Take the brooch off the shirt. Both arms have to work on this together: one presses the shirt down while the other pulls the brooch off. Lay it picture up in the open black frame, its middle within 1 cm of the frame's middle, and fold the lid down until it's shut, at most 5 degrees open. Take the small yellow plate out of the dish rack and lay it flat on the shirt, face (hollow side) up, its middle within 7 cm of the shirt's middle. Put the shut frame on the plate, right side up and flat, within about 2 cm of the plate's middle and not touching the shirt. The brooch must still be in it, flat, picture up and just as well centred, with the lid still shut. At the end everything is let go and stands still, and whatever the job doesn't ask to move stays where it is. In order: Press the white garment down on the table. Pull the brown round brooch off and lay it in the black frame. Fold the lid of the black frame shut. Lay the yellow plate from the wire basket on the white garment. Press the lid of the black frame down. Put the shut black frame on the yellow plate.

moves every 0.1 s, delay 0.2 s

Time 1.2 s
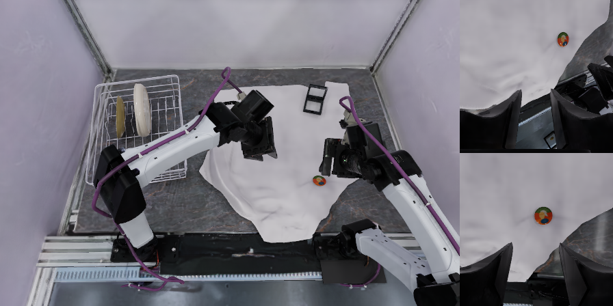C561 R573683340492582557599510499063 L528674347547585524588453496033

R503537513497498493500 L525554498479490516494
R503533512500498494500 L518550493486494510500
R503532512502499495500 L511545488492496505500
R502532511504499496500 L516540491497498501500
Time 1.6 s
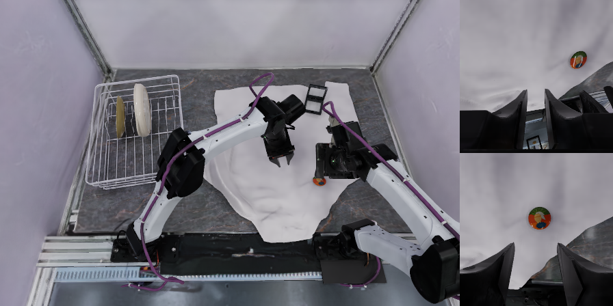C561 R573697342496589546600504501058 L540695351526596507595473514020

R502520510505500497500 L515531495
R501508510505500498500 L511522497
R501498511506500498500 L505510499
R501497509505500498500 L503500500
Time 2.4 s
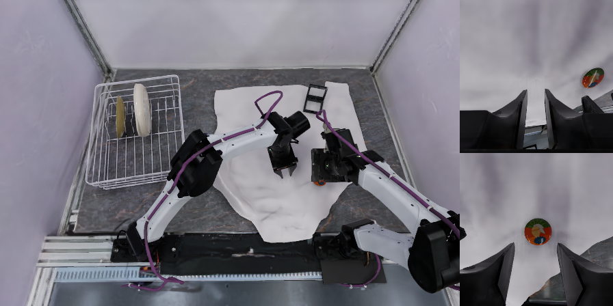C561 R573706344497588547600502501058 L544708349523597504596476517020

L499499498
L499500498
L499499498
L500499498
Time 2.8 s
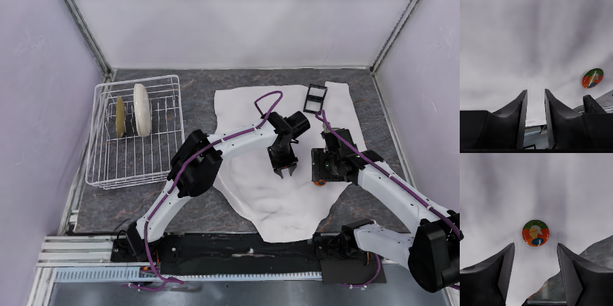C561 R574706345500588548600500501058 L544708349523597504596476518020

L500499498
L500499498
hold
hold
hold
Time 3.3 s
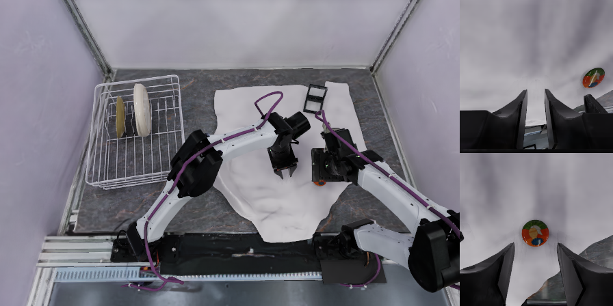C561 R574706345500588548600500501058 L544709348523597504596477517020

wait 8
R499507501 L500505501500500499480
R499514502 L500510501500500499480
R499517502 L500512501500500499488
R500519500 L504510504
R501518497 L506509506502500497500
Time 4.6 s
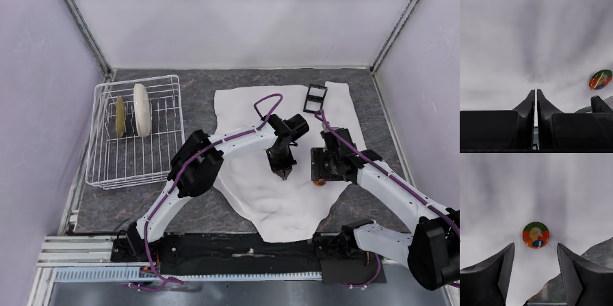C561 R574707346500587549600500501058 L543711347521598502596479518000

R501516496 L507510506502500497500
R501513496 L506509506502500498500
R501513495 L505509506
R501514495 L504511505
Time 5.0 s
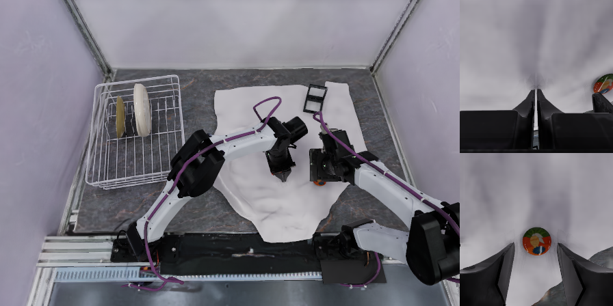C561 R573710347499587549600500501058 L543713347522598502596478518000

R502515494 L504514505
R502516494 L503516504
R502514494 L504514505
R502511494 L503513504
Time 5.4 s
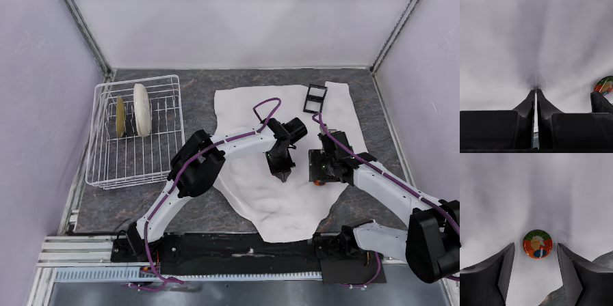C561 R573711347499587549600500501058 L543714347522597503596478518000

R502509494 L502512504
R502509494 L501512504
R502509493 L500512503
R503509493 L500512503
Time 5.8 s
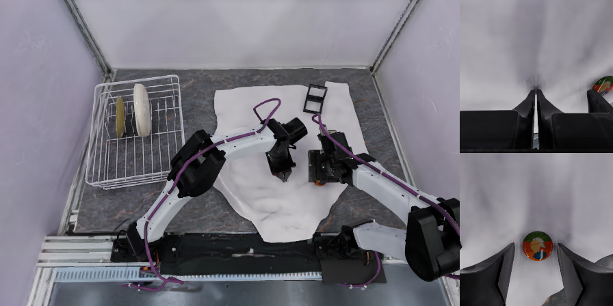C561 R573712347499587549600500501058 L544714347524597503596476517000

R502508493 L500512503
R501504496 L499511502
R501502498 L498511501
R501502497 L497511500
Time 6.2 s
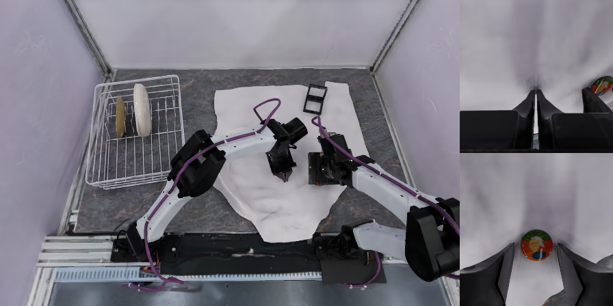C561 R573714346499587549600500501058 L545715347525597503595474517000

R501501497 L497510500
R501501497 L496510499
R501501497 L496510499
R501501497 L496510500
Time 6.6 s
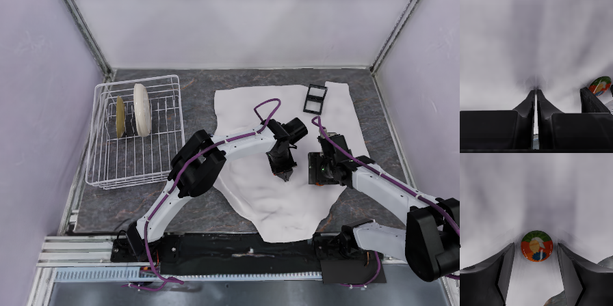C561 R573714346499587549600500501058 L545715348526596504595474517000

R501501497 L496510500
R501501497 L495510500
R501501497 L496510499
R501501497 L496510499
R501501498 L496510499
R501501497 L496510500
R501501498 L496510500
R501501498 L496510500
R501501498 L496510499
R501501498 L496510499
R501501498 L496510499
R501501498499500500470 L496510500
R500501498499500500470 L495510500
R501501499500500500478 L496510500
R499501499500499501486 L496510500
R499501499500499501486 L496510499
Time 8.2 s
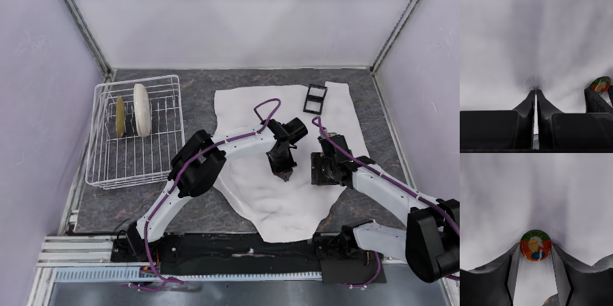C561 R574714346500587549600500501043 L545715348526596503595474517000

R499501499500499500486 L495510499
R499498499 L496510499
R499495499 L495510500
R500490499 L496510500
R500485500 L495510500
R499467503 L495510500500500503500
R498450508 L495510501500499503500
R497448526503502501490 L494509501500499504500
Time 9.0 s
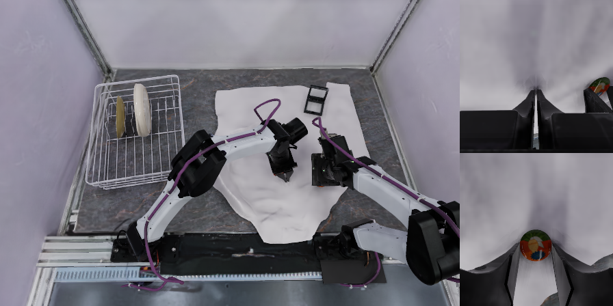C561 R574714344500588547600499501043 L546715347527596502595473517000

R496453546507503502490 L494509501500499504500
R497472556506505501490 L493488501501500504500
R499485560504506501490 L492467501501500504500
R498486565507505501490 L475449505502500505514
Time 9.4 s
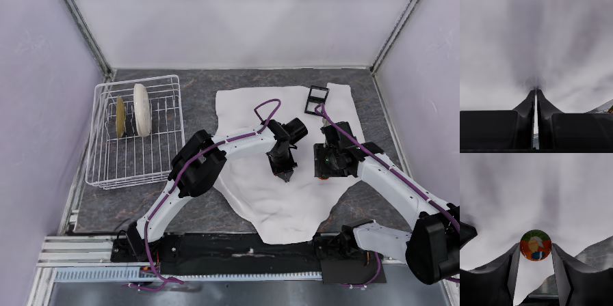C561 R574703348501590544600499500043 L546715347527596502595473517000

R497482571510505502490 L460431509504500504507
R496480575512505502490 L443421514507500502508
R496480578513506502490 L430409520511500499500
R496481578513506502490 L423406520513501498505
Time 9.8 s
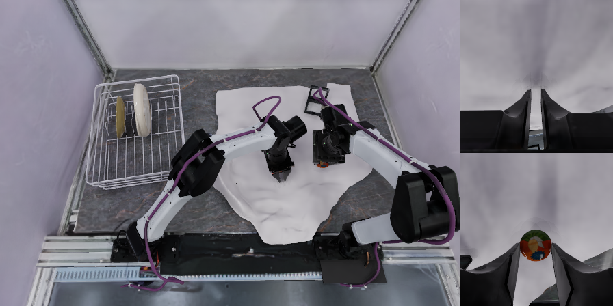C561 R575704359504592538600498494043 L539712347518598501597482518008

R498482577513507502490 L421412518513503499500
R499482577513507501490 L422422515511504500506
R500482577513508501490 L421430512510505502500
R500482575512509501490 L418435509509505503507
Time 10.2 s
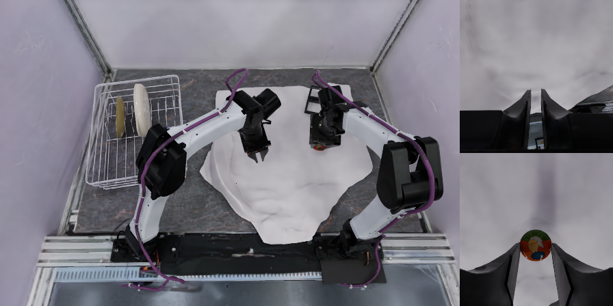C561 R575704375505592539600498490043 L518690356519598511596479519011

R502483573511510500490 L416436508510505503505
R504483570510510500490 L414440507511506503508
R505484569509510499490 L412443507511506503505
R506485567508511499490 L411449508511506503508
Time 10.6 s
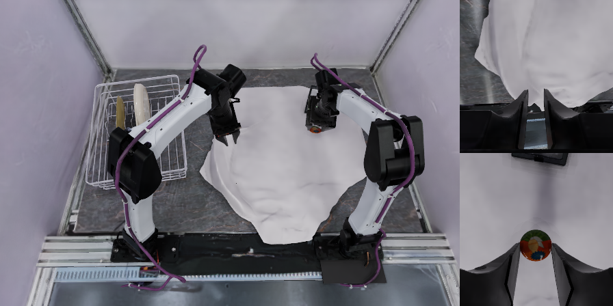C561 R575704393506591541599500486043 L495676363515597517597482518019

R507486566508511499490 L411454508511507503505
R507486549508509498490 L413458509512508502508
R508487531507507498490 L415459510513509501505
R508486517507506498490 L417459511515509500508
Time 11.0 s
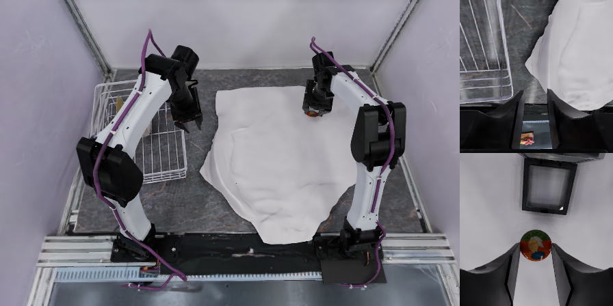C561 R575703410508590542598501480043 L467669370510597521597486519027

R507484517508505498490 L420458511516510500505
R506483520509505499490 L422464514516510501507
R506483521510505499490 L425469517516511501500
R505484520509504499490 L428485524514511501500
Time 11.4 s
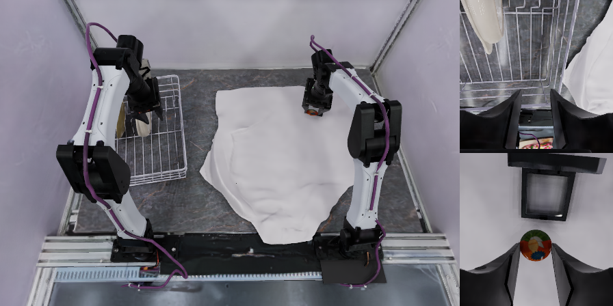C561 R575704410509591540598499478043 L438664376507596527597488519036

R504488516507503499490 L430500530512510501500
R502493511505501499490 L444513531512510501500
R500497507503500500490 L455518531514510502500
R499501503 L477504525515509502500
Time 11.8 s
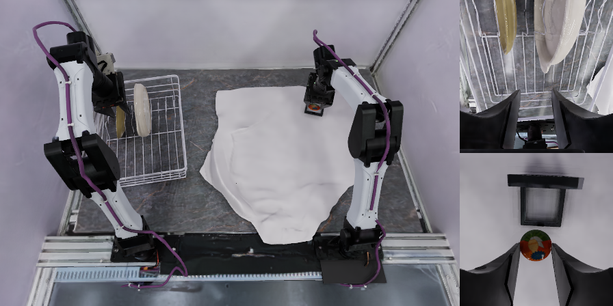C561 R577700414512589545597499475043 L413667382507595531598488517039

R499502500 L492492518514508501500
R499502499 L499483515512506501500
R499503499 L502480511511505500500
R499503498 L503481507509504499500
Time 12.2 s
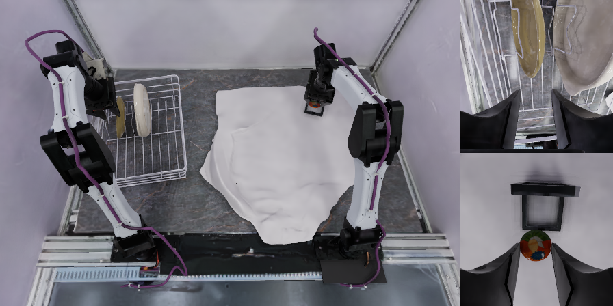C561 R577700416513587547597500474043 L404674387507594534599489512039

R499502498 L503481506508503499500
R499503498 L503482505508502500500
R499503499 L501482504507501500500
R499502499 L500483502506500501500
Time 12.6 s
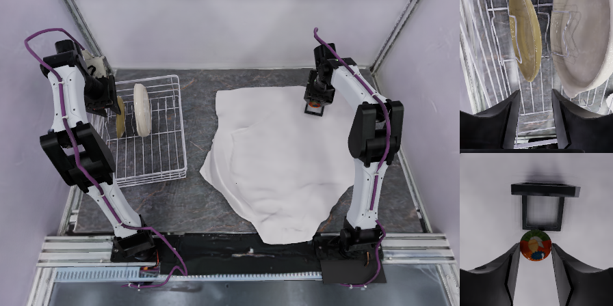C561 R577700416513587547597500474043 L405674389509593536599487508039

R499502499 L500485500504500501500
R499502499 L499488500503500501500
L499493501
hold
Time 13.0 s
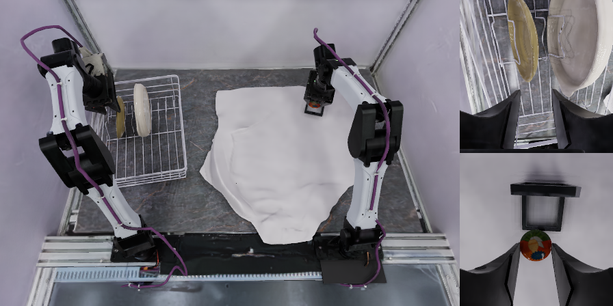C561 R577700416513587547597500474043 L405671389510591541599486507039

L500502499
L500503498
L500503498
L500503498
L500503498
L500503498
L500503499
L500502499
L500502499
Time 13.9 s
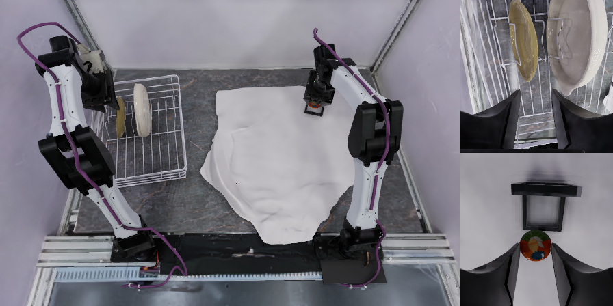C561 R577700416512588547597500475043 L405669390509590542599487507039

L500502500
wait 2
R506507508500501500490
R510512515500502500490
R511512516
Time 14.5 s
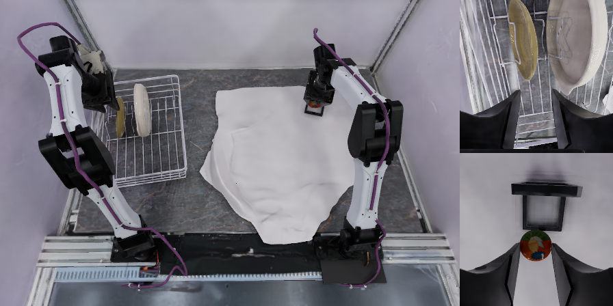C561 R577700416512588547597500475043 L405669389510590542599486507039

R512511518
R510507516502502500490
R506503518504501500490
R504504515504501500490
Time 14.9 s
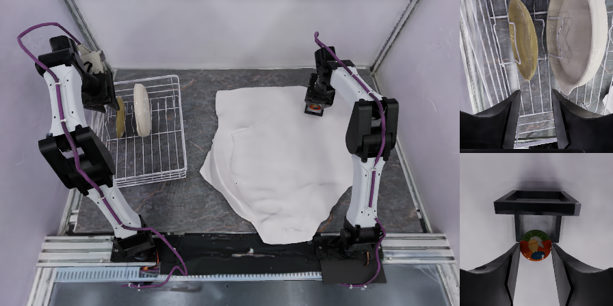C561 R580706418513589543596499473043 L405669389510590542599486507039

R503504512503500500490
R503503511503500500490
R503502511504500500490
R503502511504500500490
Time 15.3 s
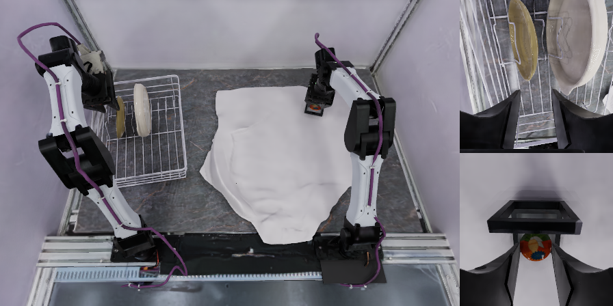C561 R581710421514589543596499472043 L405669389510590542599486507039

R502502510504500500490
R502503508503500500490
R502503506
R502502505
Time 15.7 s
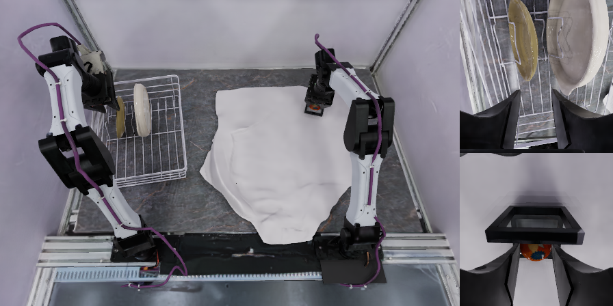C561 R581711422514589544596499472043 L405670389510591541599486507039

R502500504
R502499504
R502499504
R502499504
